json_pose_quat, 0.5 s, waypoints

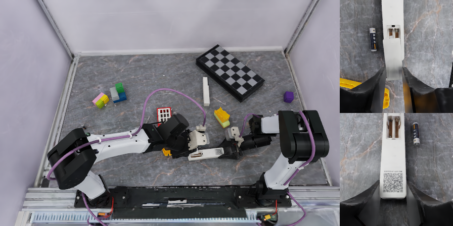R 180 -162 18, -10 93 -36, 99 10 0, 36. L 165 -25 72, 6 -64 -77, -100 -8 -2, 23. Camera -164 13 955, 49 3 -87, 0 -100 -3
{"right": {"position": [0.180, -0.162, 0.018], "rotation": [0.420, -0.555, -0.612, -0.377], "gripper": 0.036}, "left": {"position": [0.165, -0.025, 0.072], "rotation": [0.224, 0.689, -0.641, 0.255], "gripper": 0.023}}

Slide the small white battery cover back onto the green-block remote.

{"right": {"position": [0.180, -0.164, 0.016], "rotation": [0.415, -0.559, -0.617, -0.367], "gripper": 0.009}, "left": {"position": [0.164, -0.025, 0.054], "rotation": [0.214, 0.688, -0.652, 0.234], "gripper": 0.018}}
